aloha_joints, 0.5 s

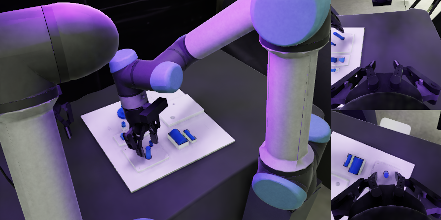R joints -161 -80 124 -120 -89 183, 328 5 65, -24 -6 -97, -26 96 1, 57. L joints -198 -64 96 -94 -95 171, 500 209 93, -47 6 -88, 12 99 0, 57. Camera -272 427 835, 59 -48 -65, -63 -77 0
[-3.449, -1.122, 1.682, -1.639, -1.659, 2.979, 0.68, -2.817, -1.398, 2.164, -2.087, -1.552, 3.190, 0.67]

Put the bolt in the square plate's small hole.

[-3.449, -1.122, 1.682, -1.639, -1.659, 2.979, 0.68, -2.896, -1.457, 2.150, -2.055, -1.564, 3.111, 0.67]
